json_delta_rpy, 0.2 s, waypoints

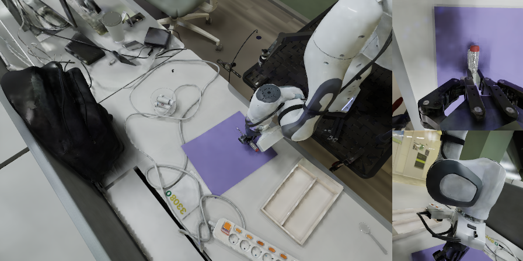R 383 -98 22, -1 1 -100, 99 -12 -1, 14. Camera 835 95 983, -29 -35 -89, -75 66 -1

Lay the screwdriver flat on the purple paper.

{"arm": {"position": {"x": 4.8, "y": -2.6, "z": -6.8}, "rotation": {"roll": -0.7, "pitch": -0.3, "yaw": -0.5}, "grip": 0.34}}
